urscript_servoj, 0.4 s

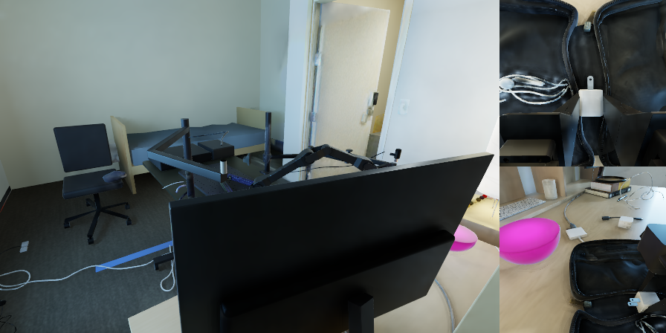R joints 49 146 125 -47 9 22, 403 418 24, 37 18 -91, 43 -90 -1, 23. Camera 876 -667 603, -76 55 -33, 59 81 0
servoj([0.8497, 2.5467, 2.1860, -0.8141, 0.1572, 0.3804])
rq_move(187)

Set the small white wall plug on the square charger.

servoj([0.8495, 2.5234, 2.2160, -0.8720, 0.1569, 0.3799])
rq_move(201)
